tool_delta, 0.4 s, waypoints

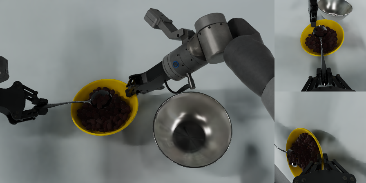R -14 853 353, -61 78 -9, 75 62 24, 5. L -201 825 309, 86 51 3, 10 -12 -99, 14. Camera 895, 0 92 39, 100 0 0

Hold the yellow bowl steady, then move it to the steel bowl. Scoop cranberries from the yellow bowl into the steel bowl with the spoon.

R500500500500500500495 L503499500500501501486
